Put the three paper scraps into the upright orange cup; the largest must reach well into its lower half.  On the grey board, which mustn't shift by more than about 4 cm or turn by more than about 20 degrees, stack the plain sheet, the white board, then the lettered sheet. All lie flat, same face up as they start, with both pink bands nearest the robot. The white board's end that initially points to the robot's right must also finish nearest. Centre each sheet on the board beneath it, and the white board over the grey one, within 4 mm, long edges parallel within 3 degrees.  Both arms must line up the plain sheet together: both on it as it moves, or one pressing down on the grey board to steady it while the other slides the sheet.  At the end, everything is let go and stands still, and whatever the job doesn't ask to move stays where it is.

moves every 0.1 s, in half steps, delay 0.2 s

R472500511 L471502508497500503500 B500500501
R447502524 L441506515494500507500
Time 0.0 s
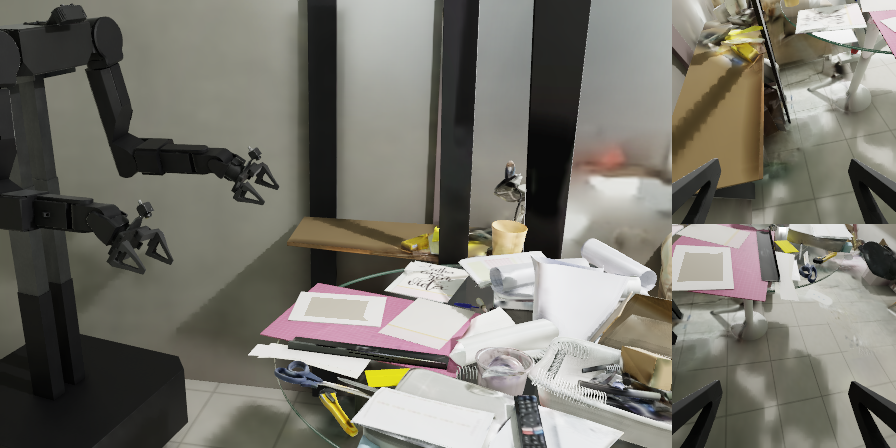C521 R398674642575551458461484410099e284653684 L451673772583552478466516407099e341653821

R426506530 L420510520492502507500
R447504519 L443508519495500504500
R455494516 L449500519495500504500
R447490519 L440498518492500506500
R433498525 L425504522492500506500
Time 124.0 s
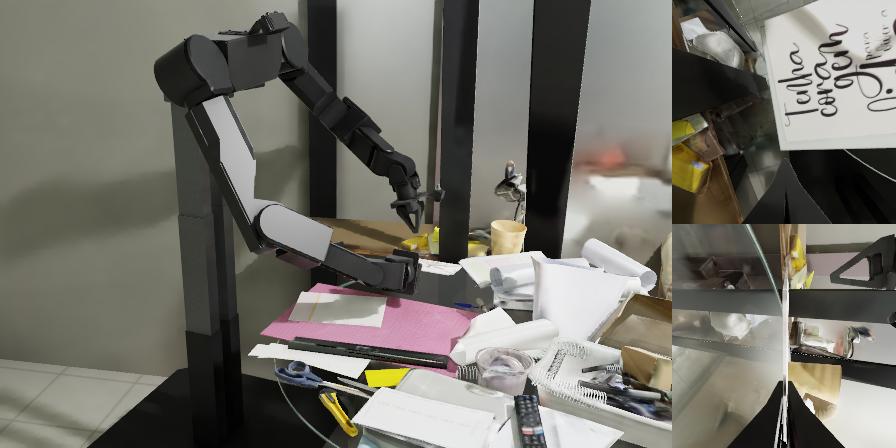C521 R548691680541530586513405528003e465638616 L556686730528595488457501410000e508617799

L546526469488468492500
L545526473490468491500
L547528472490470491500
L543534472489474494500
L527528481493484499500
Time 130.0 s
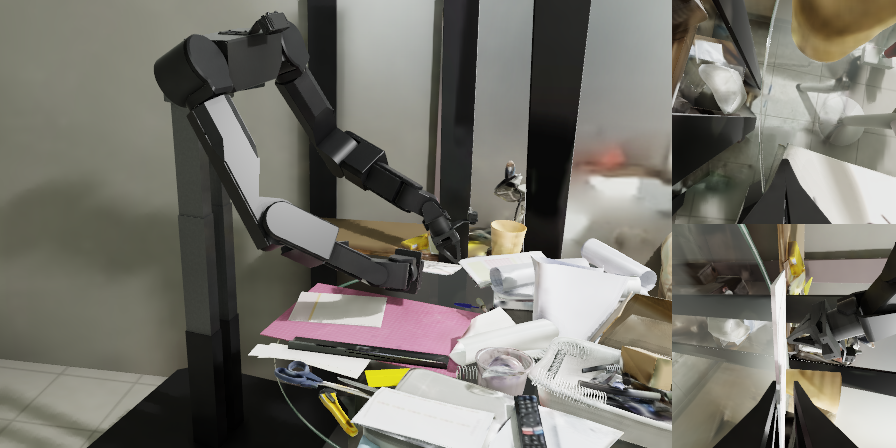C521 R549692683537530588512405527012e469637619 L581704721547587489496490401000e507635774

R510498513
R505498507
hold
hold
hold
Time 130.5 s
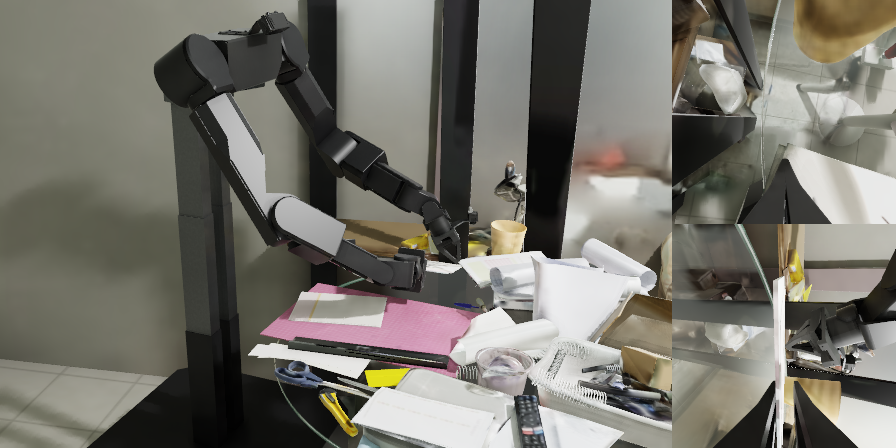C521 R550691685533530590510405528012e472636622 L581704721547587489496490401000e507635774

hold
hold
hold
R503498497
R503498497
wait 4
R500500500501500502488
R500500500500500500488
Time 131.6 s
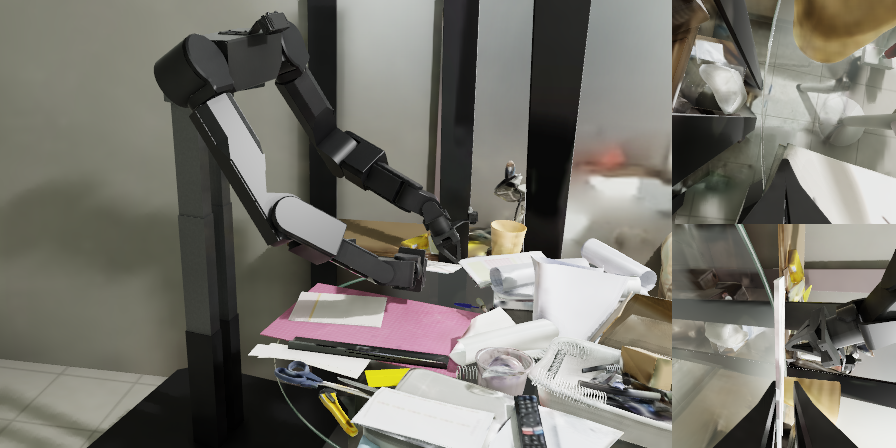C521 R550691685533530590510405528012e473635622 L581704721547587489496490401000e507635774

hold
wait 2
L500496500
L500494500
L500486500
L501478502
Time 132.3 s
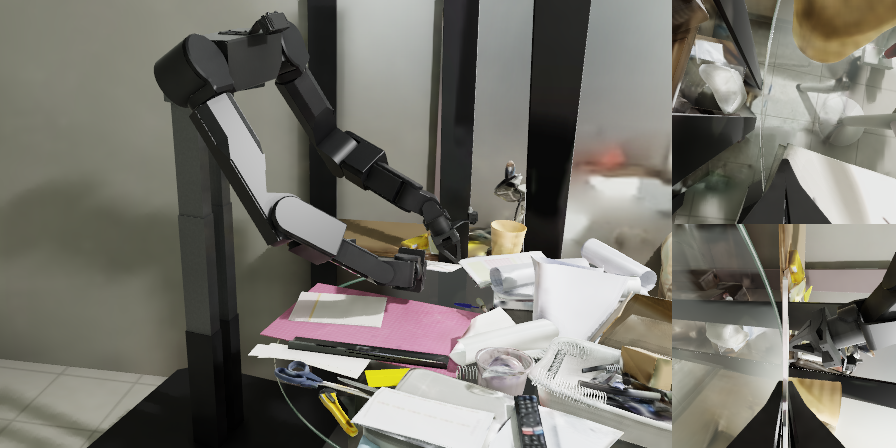C521 R550692685532530590510405529004e473635622 L581704721547588489496490401000e508635775

L486454503503508501500
L473436507505514502500
L474432517506516498500
L466444518508520499500
L455454516510526504500
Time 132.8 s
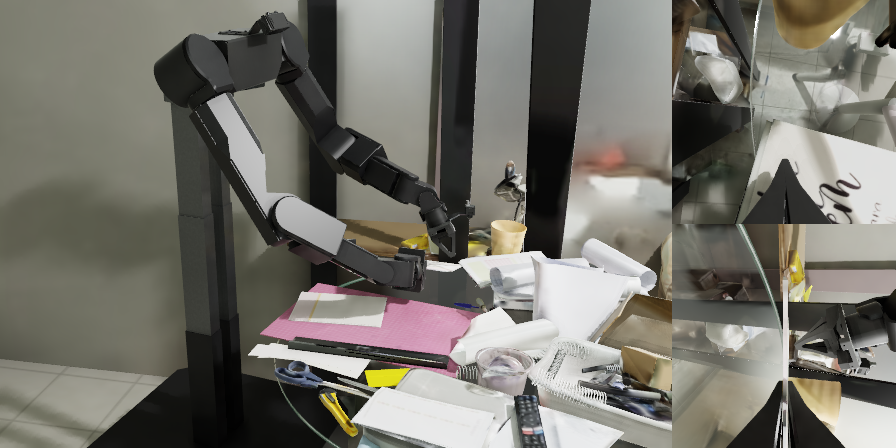C521 R550691685533530590510405528004e473635622 L575695719541590487491490401000e508632780

L450462516511530506500
L457468522510530504500
L457474522510528504500
L459480521510524504500
L466482518510522503500
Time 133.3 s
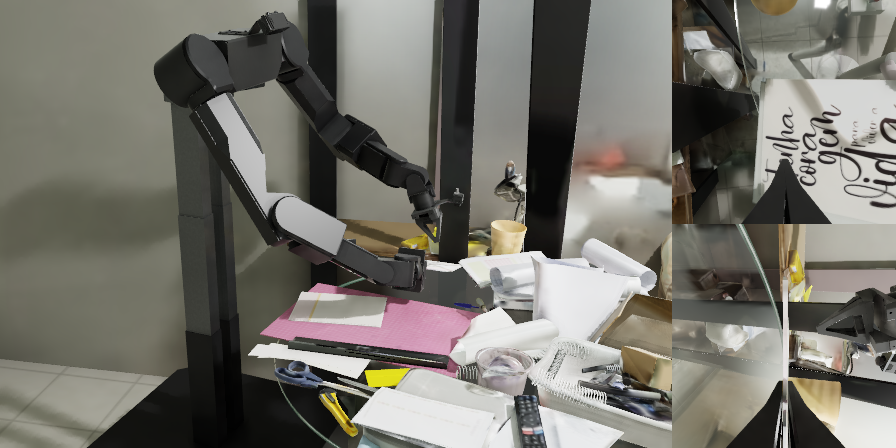C521 R550691685533530590510405528004e473635622 L563688721530594485468495405000e509625789

L483488516506512500500
L489488515504508498500e492492516
L486490514504510500500e492492516
L485490517504508500500
L495486519506508498500
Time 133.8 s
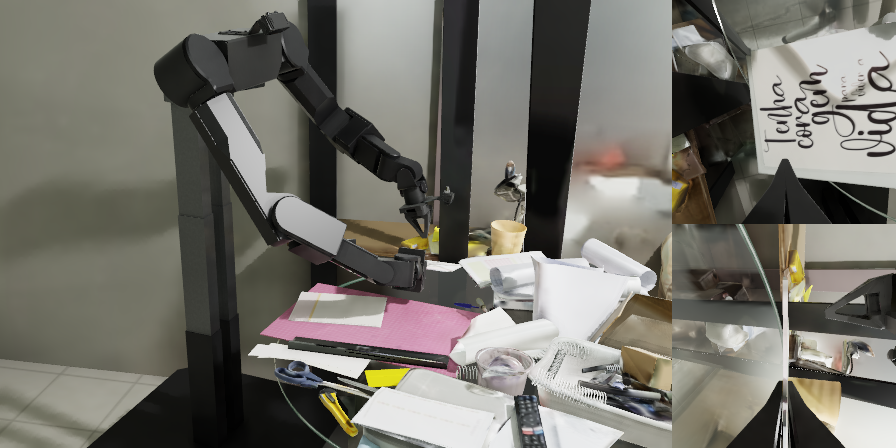C521 R550691685533530590510405528004e473635622 L555687722524596485456496410000e509622793

L493488520506508498500
L492490516506508498500
L489490515506508500500
L493494514504506498500
L502494514
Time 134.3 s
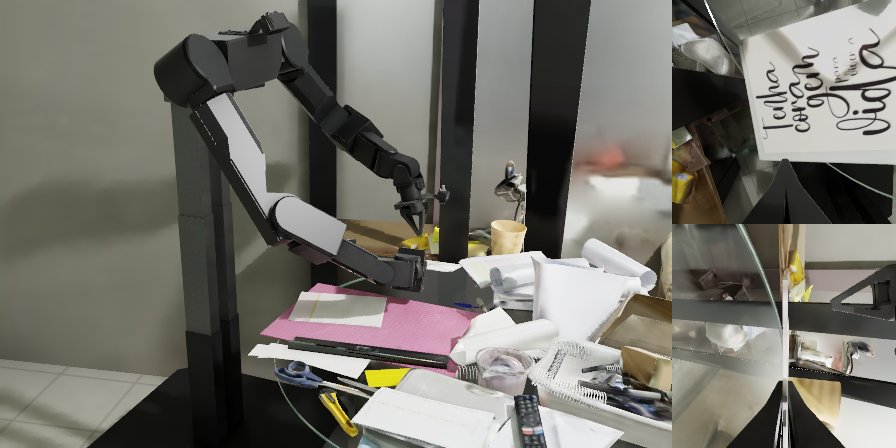C521 R550691685533530590510405528004e473635622 L553685723521597486451498413000e508620795

L504496516
L503496514
L503496514
L503496514
L505496511
L502498506
